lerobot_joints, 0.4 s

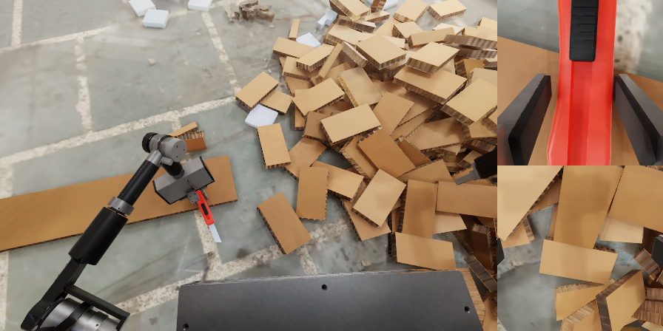R joints 119 -73 -84 -106 15 136 -3, 388 -431 314, 1 -3 -100, 0 -100 3, 82. L joints -104 -84 120 -78 -29 93 128, 440 276 65, -22 -21 -95, -42 90 -11, 33. Camera 230 137 822, 40 -4 -92, -5 -100 2
{"right_j1.pos": 118.9, "right_j2.pos": -72.8, "right_j3.pos": -84.5, "right_j4.pos": -106.3, "right_j5.pos": 14.8, "right_j6.pos": 135.6, "right_j7.pos": -2.7, "right_grip.pos": 100, "left_j1.pos": -104.4, "left_j2.pos": -84.4, "left_j3.pos": 120.3, "left_j4.pos": -77.7, "left_j5.pos": -28.8, "left_j6.pos": 93.0, "left_j7.pos": 127.7, "left_grip.pos": 40}

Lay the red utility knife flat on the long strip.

{"right_j1.pos": 118.9, "right_j2.pos": -72.8, "right_j3.pos": -84.5, "right_j4.pos": -106.3, "right_j5.pos": 14.8, "right_j6.pos": 135.6, "right_j7.pos": -2.7, "right_grip.pos": 100, "left_j1.pos": -104.1, "left_j2.pos": -81.1, "left_j3.pos": 102.6, "left_j4.pos": -75.5, "left_j5.pos": -30.5, "left_j6.pos": 87.5, "left_j7.pos": 111.6, "left_grip.pos": 33}
